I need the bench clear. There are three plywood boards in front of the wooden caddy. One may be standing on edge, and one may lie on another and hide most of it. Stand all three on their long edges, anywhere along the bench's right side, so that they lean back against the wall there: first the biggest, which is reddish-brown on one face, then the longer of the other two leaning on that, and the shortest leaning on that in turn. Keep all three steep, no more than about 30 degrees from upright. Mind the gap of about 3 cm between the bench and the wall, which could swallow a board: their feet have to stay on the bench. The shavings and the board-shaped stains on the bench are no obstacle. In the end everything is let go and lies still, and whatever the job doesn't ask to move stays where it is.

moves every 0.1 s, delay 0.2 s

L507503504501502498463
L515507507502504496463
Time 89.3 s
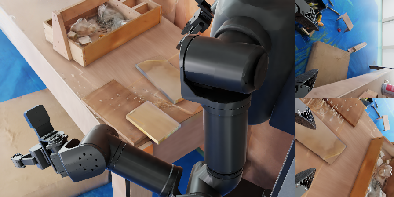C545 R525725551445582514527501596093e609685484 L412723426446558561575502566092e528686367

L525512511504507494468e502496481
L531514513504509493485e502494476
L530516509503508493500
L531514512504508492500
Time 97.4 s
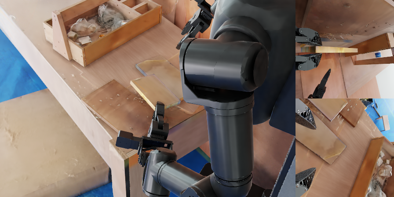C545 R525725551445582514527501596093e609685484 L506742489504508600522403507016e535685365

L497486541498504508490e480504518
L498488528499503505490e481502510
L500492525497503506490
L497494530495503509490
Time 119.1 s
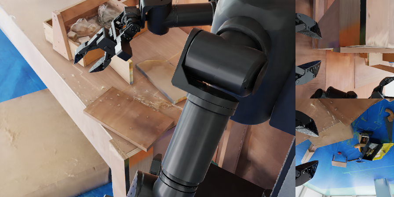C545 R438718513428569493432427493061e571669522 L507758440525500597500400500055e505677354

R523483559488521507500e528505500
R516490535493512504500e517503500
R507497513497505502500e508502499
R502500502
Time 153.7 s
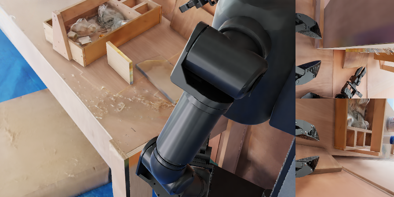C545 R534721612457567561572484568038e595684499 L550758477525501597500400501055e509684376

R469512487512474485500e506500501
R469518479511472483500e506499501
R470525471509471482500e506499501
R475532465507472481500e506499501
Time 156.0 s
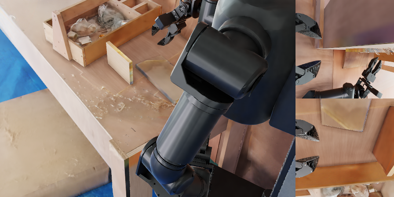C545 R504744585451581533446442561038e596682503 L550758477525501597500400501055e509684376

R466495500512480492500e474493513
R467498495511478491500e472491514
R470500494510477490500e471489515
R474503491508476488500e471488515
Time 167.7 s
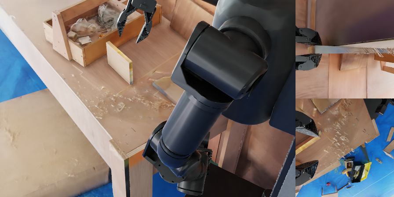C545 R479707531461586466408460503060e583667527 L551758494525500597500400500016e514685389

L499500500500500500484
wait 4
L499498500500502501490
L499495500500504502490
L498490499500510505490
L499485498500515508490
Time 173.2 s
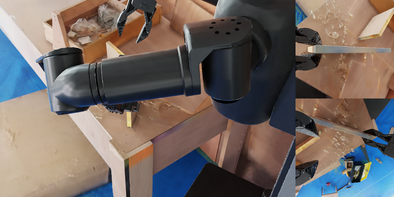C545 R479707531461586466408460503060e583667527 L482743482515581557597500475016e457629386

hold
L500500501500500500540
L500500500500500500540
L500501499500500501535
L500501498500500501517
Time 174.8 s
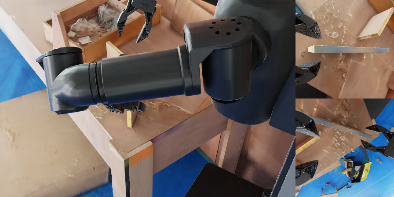C545 R479707531461586466408460503060e583667527 L482742482515581557597500475054e457628385

L493490473
L492490468
L494495476500499500500
L495497477503497499500
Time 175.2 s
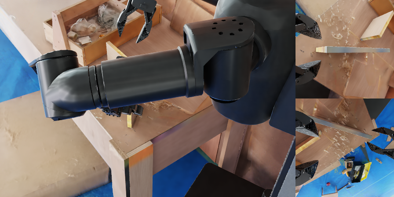C545 R479707531461586466408460503060e583667527 L480738473515581557597500474054e457625377

L496498471505495499500
L495502470503495499500
L499503471506493498500
L498503471509491499500
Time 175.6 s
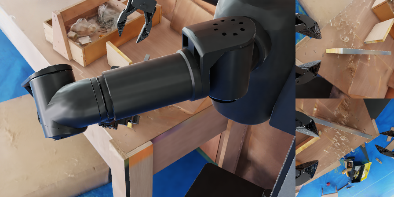C545 R479707531461586466408460503060e583667527 L477737463512579561598501479054e459624364

L500508469505492498500
L501505477505493498500
L499502483506494499500
L500505481504495499500
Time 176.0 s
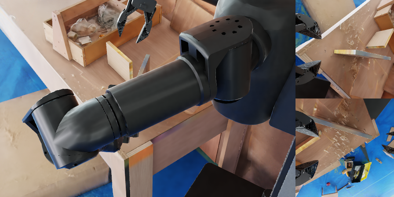C545 R479707531461586466408460503060e583667527 L476738453507572569599501489054e463626351

L498504484503496499500
L498503488502496499500
L499503491501497500500
L499502493502498500500
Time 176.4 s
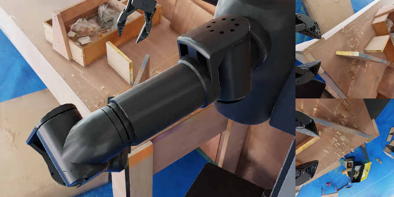C545 R479707531461586466408460503060e583667527 L476738447503567574600500496054e467628345

L499502492502498500500
L499503490502497500500
L499502491502497500500
L499502494
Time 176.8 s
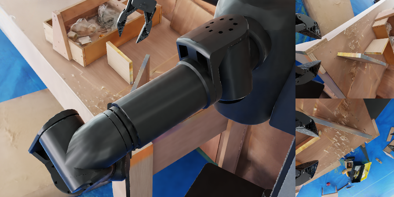C545 R479707531461586466408460503060e583667527 L476739445501565576600500499054e468629343

L499502497
hold
hold
hold
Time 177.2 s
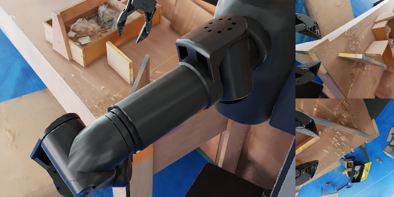C545 R479707531461586466408460503060e583667527 L476739443499564577600500501054e469629341

hold
R501504494496501498500e500499501
R506514478488503491500e499497503
R515527463479506483500e499496505
R525534456476507477500e500495505
R529534462479507476500e500495505
R522523475486505483500e500496504
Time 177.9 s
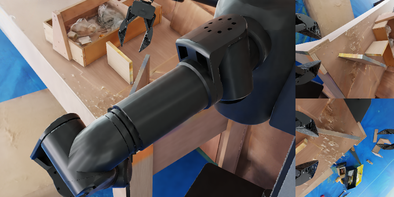C545 R483713521472582450404477517060e582666528 L475740442499564577600500501054e469629341

R511511490495502492500e500498502
R503503498
hold
hold
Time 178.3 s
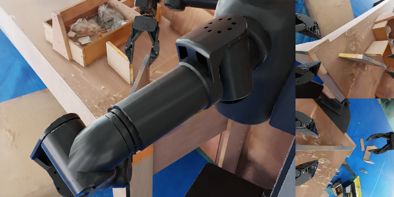C545 R490721512484577438403500525060e583665530 L475740442499564577600500501054e469629341

hold
R498516494e497504495
R497546482e493511486
R500555475e492514482
R505533482e496509489
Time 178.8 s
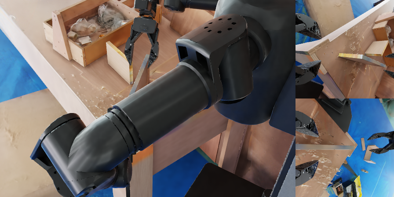C545 R488726511483577439403499525060e582666529 L475740442499564577600500501054e469629341

R502509495
hold
hold
hold
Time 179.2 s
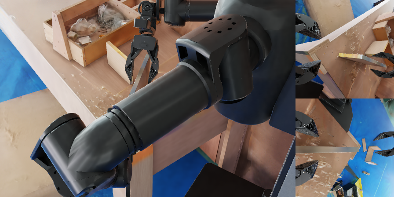C545 R489737506484577438403500525060e580669525 L475740442499564577600500501054e469629341

hold
R499500500500500500460
R499500500500500500460
R499500500500500500460
R500500500500500500468
R500500500500500500479
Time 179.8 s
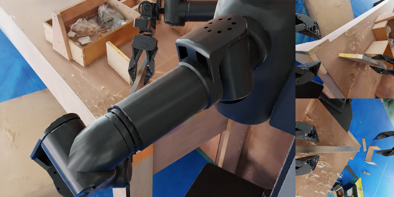C545 R489737506484577438403500525027e580669525 L475740443499564577600500501054e469629341

R500500500500500500485
R500500500500500500485
R500500500500500500485
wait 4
R500499499e501500500
R498498499500502500490e502502498
R495495499500505500490e504503497
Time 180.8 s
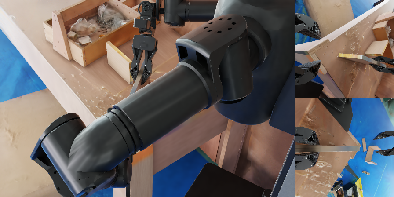C545 R489737506484577438403500525016e580669525 L475740443499564577600500501054e469629341

R492492499500507500490e505505495
R489488499501509500490e506506494
R488485501501512501490e508507492
R488481503501514501490e510508491
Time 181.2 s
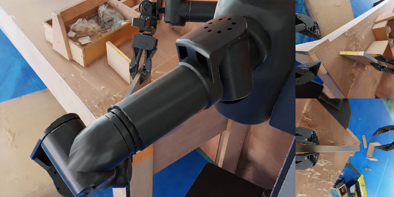C545 R487735506480578440406502533016e582670524 L475740443499564577600500501054e469629341

R490479507501516501490e511509490
R491476509501517502490e512509489
R494474513501519502490e513509489
R497472517500521502490e513508489
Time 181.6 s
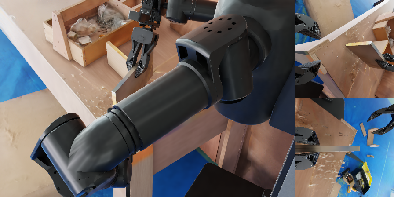C545 R483729509469579448415501553016e586673520 L475740443499564577600500501054e469629341

R501471520500522502490e514508488
R506471522500522502490e514507488
R509470522499521503490e515507488
R512471523499521503490e515506489
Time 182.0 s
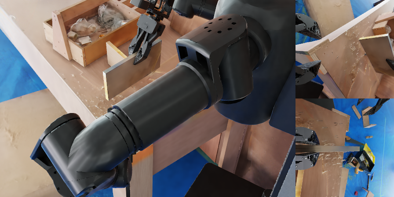C545 R483719517454579460435500576016e591677515 L475740443499564577600500501054e469629341

R515473522499521503490e514505490
R516476519498518503490e513504490
R516479516498516503490e512504491
R514483514499513503490e510503493
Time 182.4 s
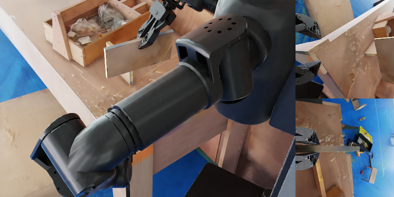C545 R489709526442577475461501592016e596679511 L475740443499564577600500501054e469629341

R511487510500509503490e507502494
R507492506500506501490e504501497
R502495502e501500499
R499497500
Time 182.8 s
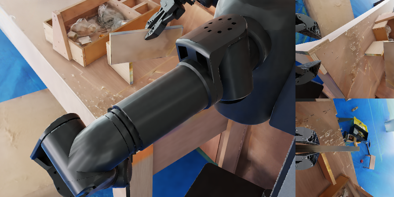C545 R495703531436575484477502597016e600680509 L475740443499564577600500501054e469629341

R499497500
R499497500
R499498500
R499498500
R499498500
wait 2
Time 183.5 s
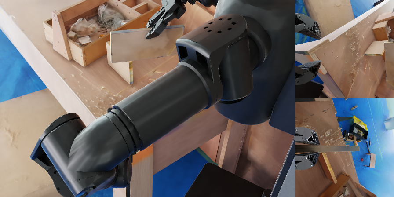C545 R495703531436575485478502598016e600680509 L475740443499564577600500501054e469629341

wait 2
R500500504500501501490e500501498
R498502516500506502490e499502496
R499505532500512502490e498502495
R501509547501517502490e497503494
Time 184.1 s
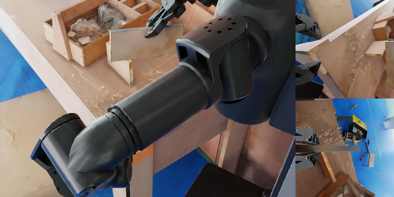C545 R494702533435574486480501598016e600680508 L475740443499564577600500501054e469629341

R505512560501521503490e497504491
R513515568501525503490e496505489
R524521573500528502490e496505488
R533526571499530501490e496505487
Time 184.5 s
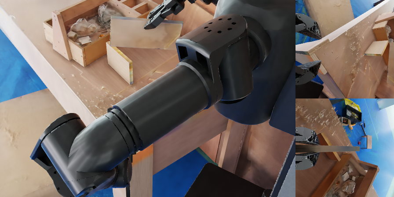C545 R495705553430571505506498600016e598681505 L475740443499564577600500501054e469629341

R543532569498531500490e496505487
R551536560497530499490e497504486
R558540551496529498490e497504486
R559540540496527498490e498504486
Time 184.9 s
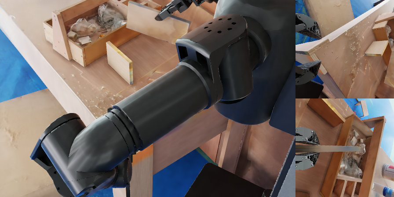C545 R509715582438571534547498588016e596683500 L475740443499564577600500501054e469629341

R556539529496524497490e498503488
R549534518496519497490e498502490
R537527510496514498490e499502493
R523517505497509499490e500501496
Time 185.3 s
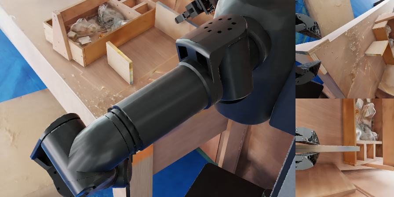C545 R531730597456574551575500566016e595685495 L475740443499564577600500501054e469629341

R510508501499503499490e500500498
R503502500
hold
hold
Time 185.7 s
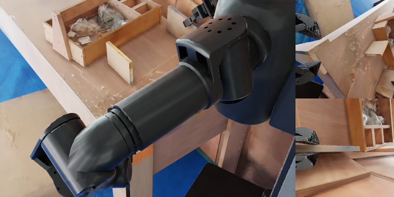C545 R539736599463577553582500557016e594685494 L475740443499564577600500501054e469629341

hold
R500501500500500500519
R501501500500500500519
R501501500500500500517
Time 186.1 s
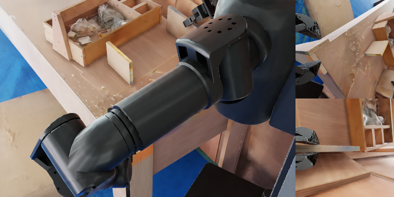C545 R539736599463576553582500558016e594685494 L475740443499564577600500501054e469629341

R501502499499500500507
hold
hold
hold
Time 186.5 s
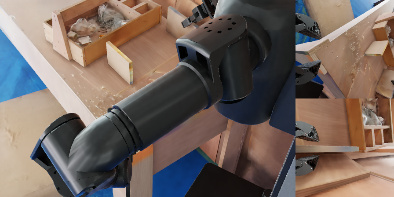C545 R539736599463576553582500558033e595685494 L475740443499564577600500501054e469629341

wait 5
R501489501502501501500e504500500
R503466501504501503500e514499500
R505447498507500504500e522498501
R504452498507499503500e520498501
R502478497504499501500e511499500
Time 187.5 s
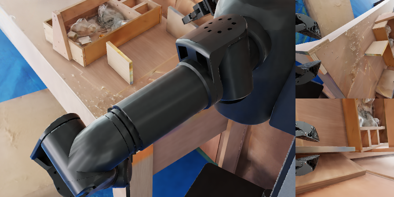C545 R539728599461574555582501557033e597685494 L475740443499564577600500501054e469629341

R502495499
hold
hold
hold
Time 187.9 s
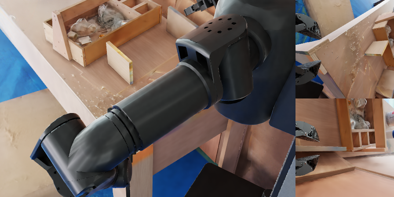C545 R540719598459571558582500558033e601685494 L475740443499564577600500501054e469629341

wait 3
R484513494e491502494
R452535479e476505482
R440543468e472505479
R461525476497498501500e483502489
R490506494
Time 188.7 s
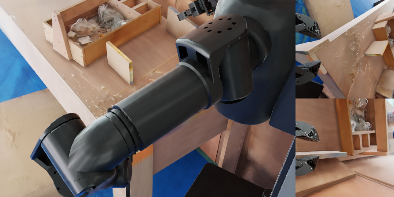C545 R530727594460570560582499557033e598686490 L475740443499564577600500501054e469629341

hold
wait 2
R513505510e507499506
R537510527e522496515
R548511532e527495517
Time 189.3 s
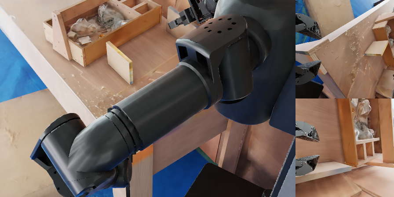C545 R524730591458570558581501558033e595686488 L475740443499564577600500501054e469629341

R531507519e515497510
R508504503
hold
hold
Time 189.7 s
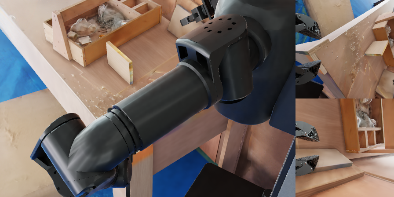C545 R537733600459570558582500557033e602685492 L475740443499564577600500501054e469629341

hold
R496501498e498500500
R488501495e496500500
R476501491e492501501
R463501486499500502500e488501500
R453501480e485501500
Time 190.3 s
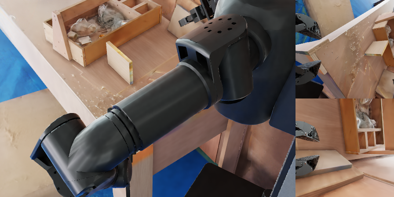C545 R534733599460570558582500557033e601685492 L475740443499564577600500501054e469629341

R446500475499499502500e482501499
R441498470499499503500e480501499
R440496465e479500499
R440495459498499501500e478500499
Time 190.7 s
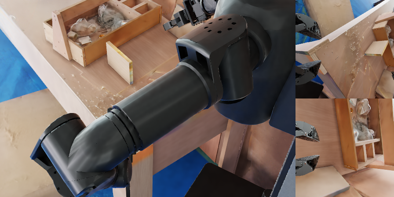C545 R516734591458570558582502557033e595685493 L475740443499564577600500501054e469629341

R441493455497498500500e477499500
R446491454e477498500
R451490452498499499500e478498498
R457491450497498498500e478497498
